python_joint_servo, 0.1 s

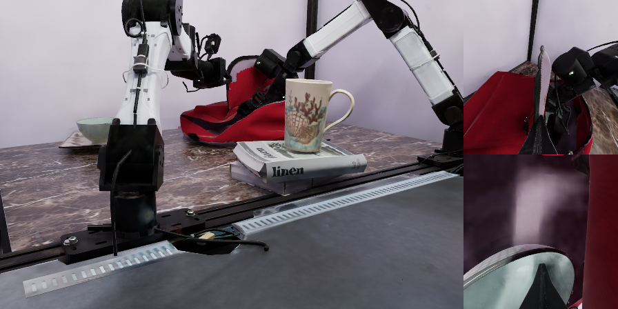R joints 32 126 91 -22 0 -73, 476 -137 38, 47 27 -84, 84 13 52, 0. L joints -34 130 99 14 37 -2, 468 -32 184, 30 -93 -24, -91 -35 21, 1. Camera -552 563 269, 83 -49 -25, -51 -86 -1
right.servo_j([0.558, 2.193, 1.596, -0.391, 0.003, -1.282])
right.gripper.move(0.000)
left.servo_j([-0.588, 2.263, 1.726, 0.237, 0.650, -0.029])
left.gripper.move(0.001)

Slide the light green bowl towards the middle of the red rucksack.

right.servo_j([0.558, 2.187, 1.598, -0.397, -0.001, -1.276])
left.servo_j([-0.587, 2.261, 1.722, 0.255, 0.657, -0.029])
left.gripper.move(0.000)
